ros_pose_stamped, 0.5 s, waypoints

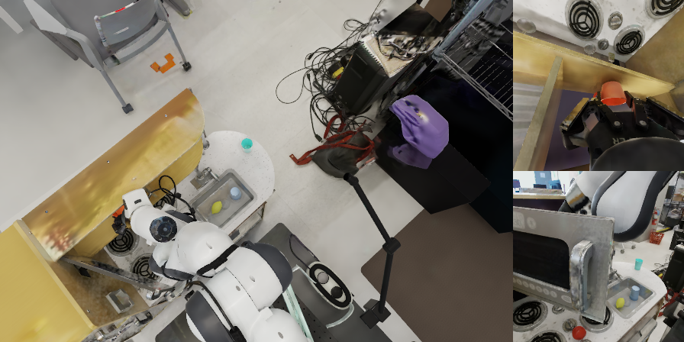R 718 126 344, 60 31 -73, -46 89 0, 57. Camera 284 -105 1478, 21 -17 -96, -64 -77 0
pose: {position: {x: 0.7176, y: 0.1264, z: 0.3439}, orientation: {x: -0.222, y: 0.904, z: 0.086, w: 0.355}}
gripper: {position: 0.0569}

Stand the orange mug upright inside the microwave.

pose: {position: {x: 0.7169, y: 0.1266, z: 0.3408}, orientation: {x: -0.223, y: 0.905, z: 0.086, w: 0.353}}
gripper: {position: 0.0785}
